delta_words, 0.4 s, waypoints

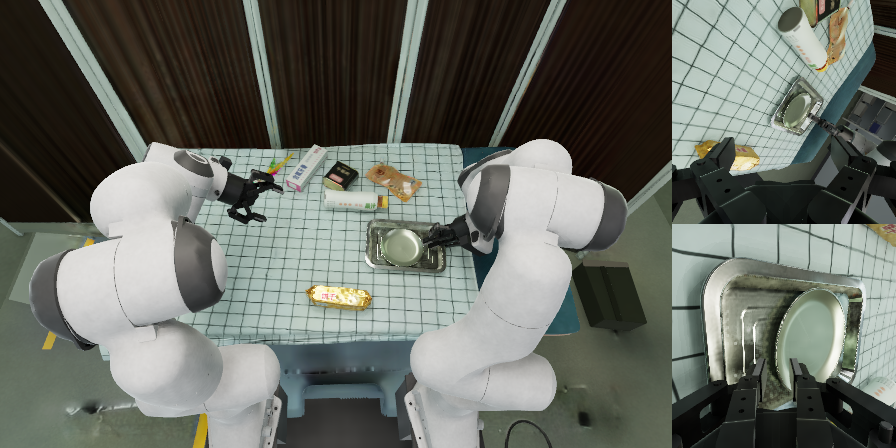R 284 1084 601, -64 77 5, -77 -64 4, 22. L -174 886 606, 74 67 8, 56 -66 50, 85. Camera 1123, 0 85 52, 100 1 0

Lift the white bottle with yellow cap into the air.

R left 7 up 82 away 12 tipaway 3 ccw 12 tipright 5 open 18 L right 0
